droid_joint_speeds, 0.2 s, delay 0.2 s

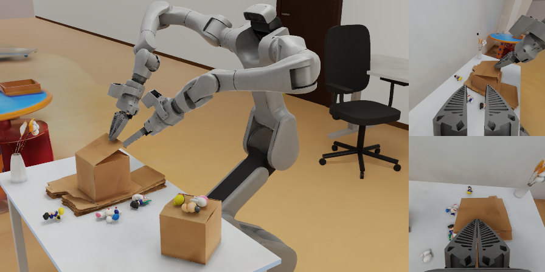R joints 62 -68 -147 -131 134 -19 -50, 382 -231 244, 51 2 -86, 10 -99 4, 0. L joints -23 66 103 -126 -89 29 3, 391 -24 300, 40 -67 -62, -84 -54 4, 56. Base. Camera 1037 1453 897, -51 -79 -34, -84 54 0

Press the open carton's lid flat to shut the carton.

[0.01, 0.08, -0.17, 0.00, -0.13, 0.18, 0.10, 1.00, 0.00, 0.00, 0.00, 0.00, 0.00, 0.01, -0.01, 0.53, 0.000, 0.000, 0.00]
